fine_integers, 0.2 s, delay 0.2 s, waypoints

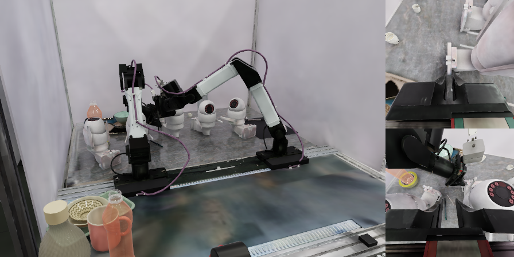R 329 156 142, 88 32 -36, 33 -94 -4, 35. L 453 132 50, 21 -86 -46, -97 -25 2, 10. Camera -951 423 584, 88 -30 -37, -32 -95 0
32859,15586,14218,-23910,-3659,-16294,3461,45267,13162,5048,17788,-13653,10652,984

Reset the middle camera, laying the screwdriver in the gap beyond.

28751,15930,6218,-24867,-5390,-14366,3554,45267,13162,4848,17808,-13731,10527,44
